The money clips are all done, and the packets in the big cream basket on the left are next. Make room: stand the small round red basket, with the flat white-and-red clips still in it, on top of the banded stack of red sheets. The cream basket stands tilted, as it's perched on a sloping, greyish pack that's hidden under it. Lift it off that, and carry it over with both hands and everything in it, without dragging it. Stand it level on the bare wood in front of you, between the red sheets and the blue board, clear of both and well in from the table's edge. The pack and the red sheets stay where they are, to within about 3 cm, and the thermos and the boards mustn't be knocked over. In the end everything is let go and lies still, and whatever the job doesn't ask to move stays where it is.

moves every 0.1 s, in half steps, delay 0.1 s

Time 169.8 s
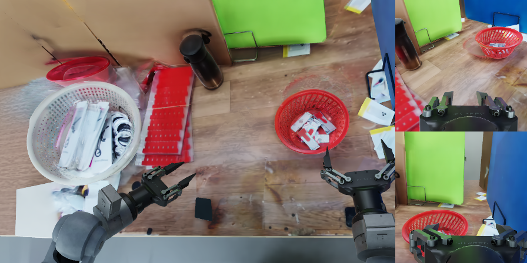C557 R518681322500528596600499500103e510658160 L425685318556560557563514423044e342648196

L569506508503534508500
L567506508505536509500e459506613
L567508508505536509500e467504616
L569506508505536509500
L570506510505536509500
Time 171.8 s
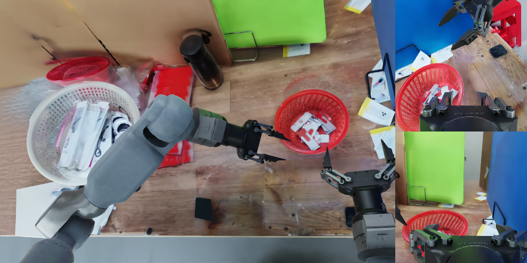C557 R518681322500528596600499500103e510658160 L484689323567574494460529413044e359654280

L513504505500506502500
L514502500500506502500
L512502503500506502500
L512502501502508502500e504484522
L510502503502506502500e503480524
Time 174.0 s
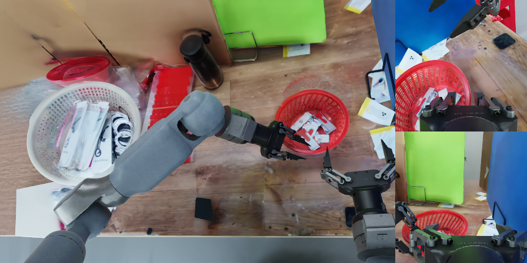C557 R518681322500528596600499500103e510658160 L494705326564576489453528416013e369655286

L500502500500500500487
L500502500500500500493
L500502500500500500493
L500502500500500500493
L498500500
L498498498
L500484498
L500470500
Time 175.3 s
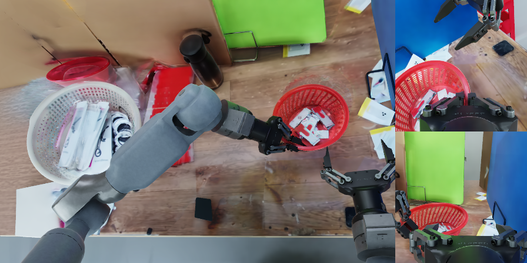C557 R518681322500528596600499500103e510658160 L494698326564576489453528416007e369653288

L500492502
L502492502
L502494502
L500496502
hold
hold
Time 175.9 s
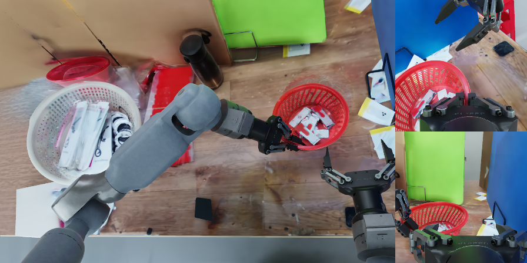C557 R518681322500528596600499500103e510658160 L494697326564576489453528416007e367653287

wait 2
L476494505
L453490511
L436488519
L433490516
L437490513500498500493
L437492513500490500493
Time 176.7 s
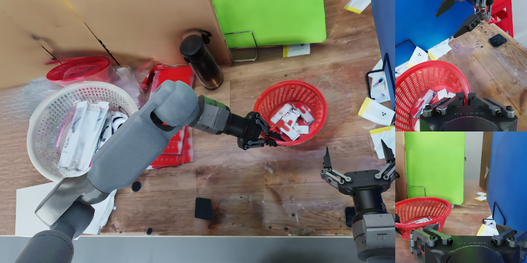C557 R518681322500528596600499500103e510658160 L479694330564576490454528416007e358649284

L435494513500486500493
L435496513500486500493e445480472
L437496515500480500493e444482466
L434498518498474500493
L441500513498476500493
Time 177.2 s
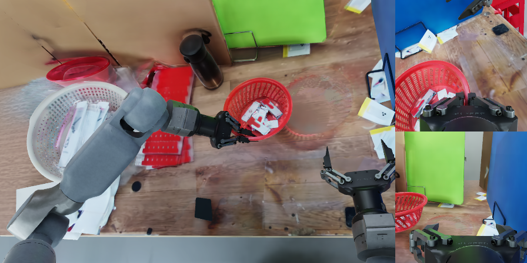C557 R518681322500528596600499500103e510658160 L462692335565576501469528409007e344645277

L439500515500476500493
L438500517500474500493
L440502517500476500493
L442502517500476500493
L436504519498474500493
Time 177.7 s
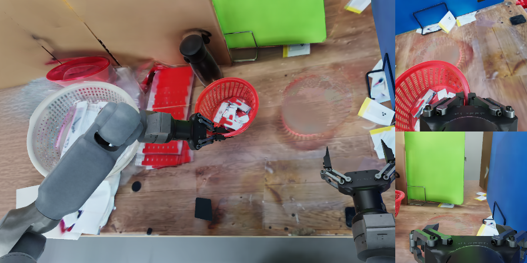C557 R518681322500528596600499500103e510658160 L447691340564576515490528404007e334642266

L436504521500476500493
L438504523500476500493e477494458
L436504523498474500493e481496460
L438504525500474500493
L439504531500476502493
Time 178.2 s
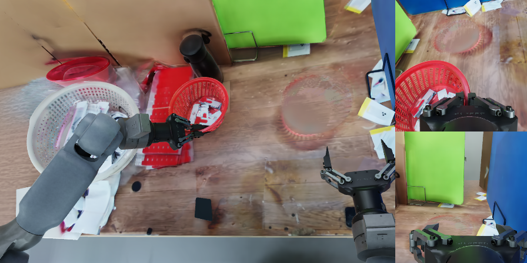C557 R518681322500528596600499500103e510658160 L430691347559575530513528405007e328640257

L442506537498476500493
L444504541500476500493
L445508547500480502493
L450508552498484500493
L452506556500484500493
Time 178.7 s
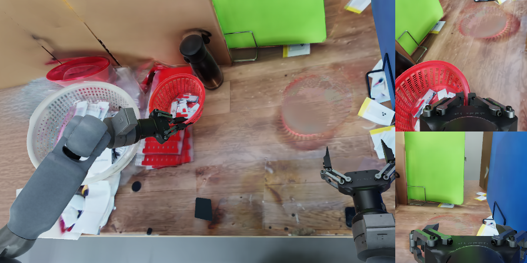C557 R518681322500528596600499500103e510658160 L417692358552576539529527408007e326639254

L458506559500490500493
L463506563
L463506565500496500493
L466512558
L473518549
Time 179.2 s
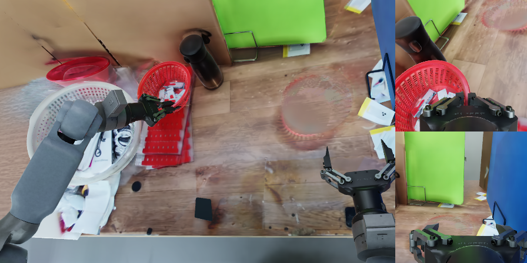C557 R518681322500528596600499500103e510658160 L409692373550575542534528410007e329639260

L477516543
L480514536
L485512526
L492518515
L495522507
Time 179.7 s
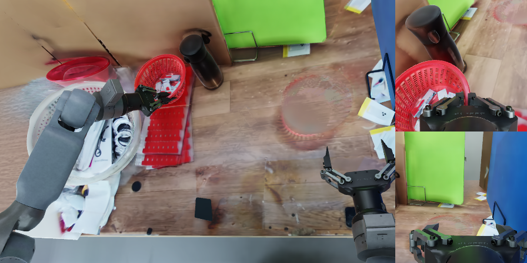C557 R518681322500528596600499500103e510658160 L404695381550575542534528410007e332640265

L498522504
L496518504
L498516504
L498516504
L498516504
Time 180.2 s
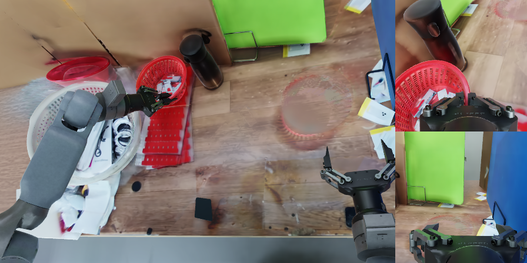C557 R518681322500528596600499500103e510658160 L404698382550575542534528410007e333641265

L498516502
L498510502
L500508500
L502506500
L502506500
L502506500
L500504500
Le496492502
hold
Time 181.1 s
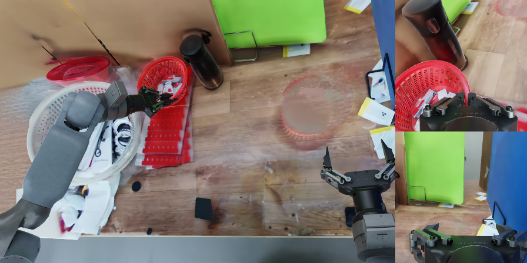C557 R518681322500528596600499500103e510658160 L404699382550575542534528410007e333641265

L498504498
L498502498
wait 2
L498502498498500500527
L500502498500500500527
L500500500500500500522
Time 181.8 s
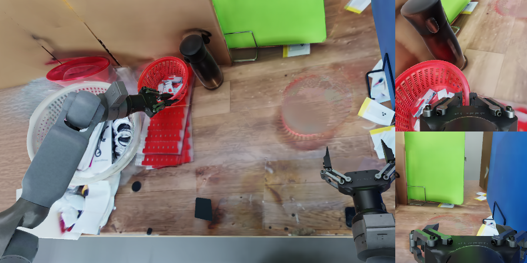C557 R518681322500528596600499500103e510658160 L404700382550576542534527410027e333641266

L500500500500500500506
hold
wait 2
R481502508495498509500 L497480492
R464504516490494515500 L492462485
R444498524489492523460e540520534 L484444480
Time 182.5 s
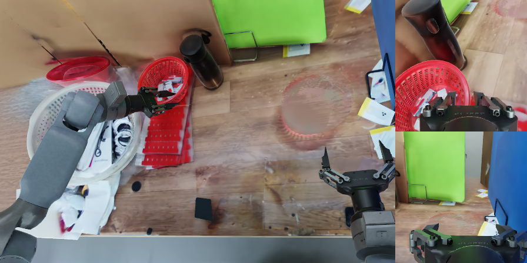C557 R515683323497533594600505502103e511660162 L403696381550576542534527410033e331639265

R437500527485492526460e549522543 L479438476
R450500520490492515468 L484454482
R450496522492492517487 L472462485500498500500
R440504521485492526500e523524546 L458462481
R452500518490494519500e537516540 L459466491500496500500
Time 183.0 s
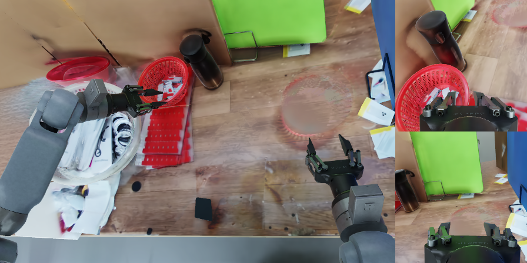C557 R500684329483542589596527506062e516665171 L395684376550576542535527410033e325632260

R453502515490492515500 L457476493500494498519
R437508515485490524500 L446482488498490496519
R451500516490494519500e515516541 L447482496500490500513
R453502511488494519500e563502541 L449484496498488498500
R441508511485490524500 L443482490495486494500
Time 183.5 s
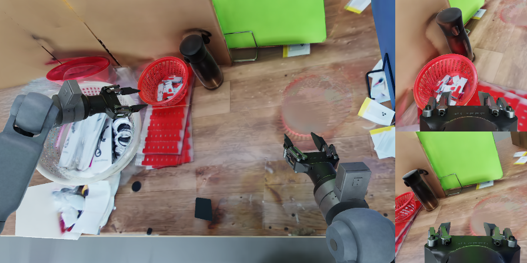C557 R488685331469547583589545508062e521669182 L384679374549575544542524413051e319625254

R453504511488492515500 L445484496498486498500
R453508509488494515500e541502544 L445488496498486498500
R439506509485492524500 L443484490495484494500
R453506507490494517500 L445484496498486496500
R453506507490494517500e518504538 L445488494496484496500e482452480
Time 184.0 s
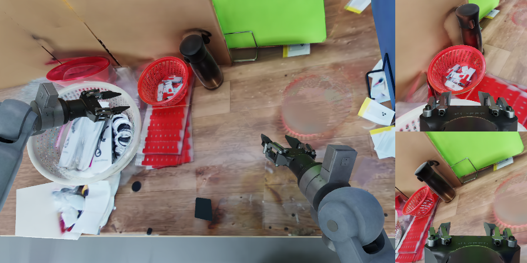C557 R474686334455549575579561507062e531670193 L370674373546574549554520418051e315618247

R436508505485490524500e524504548 L437488491493482495500e479440476
R455506507488492517500 L443486496498486498500
R455508507488494517500 L445492496498486498500
R438508505485492524500e507504543 L437490491496482496500
R450506506488494517500e527496541 L443488496496484498500e494476483
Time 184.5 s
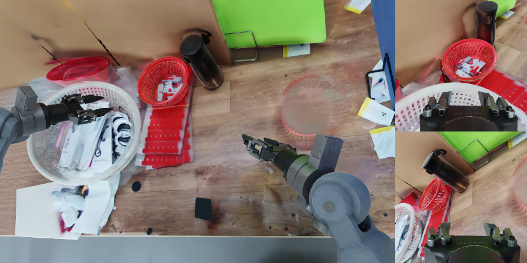C557 R459687334440547565564577504062e532672201 L356670371542574552566515426051e312609242

R456510505488494515500 L445492494496486496500e498494480
R438508503485492524500 L435490491495482494500
R450508504488494519500e512498537 L443492494497484494500
R452510503488494517500e527492541 L447494494497486494500
R444510502484490522500 L435490491495482494500e498500482
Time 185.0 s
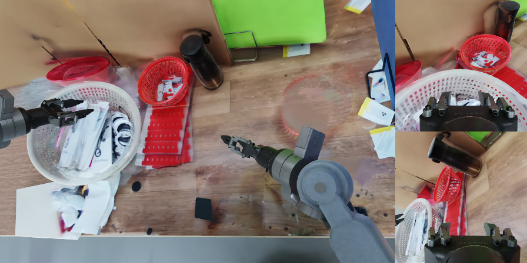C557 R447688335429542556550587498062e534672211 L343667370538574555575510435051e312610237

R450506502488492519500 L445492494496484496500e496492486
R450508504488494517500e506498536 L445494494496486498500
R436508499484492522500e509496545 L437492493496484496500
R446510500488494517500 L443492494497484494500
R446512502491496513500 L447496494497484494500
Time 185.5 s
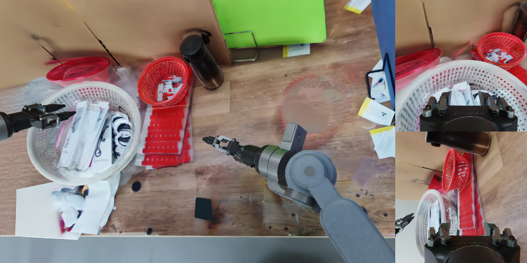C557 R432689335418534547533594490062e534672220 L329664368533575558584505446051e312611235

R434508501491496511500e494500539 L443496492496484496500e497486490
R430506500491496511500e503494546 L441494493496484496500e495478491
R434510499496496504500 L439494493496484496500
R432512500 L437496491495484494500
R429506498e484500534 L441494493497484494500
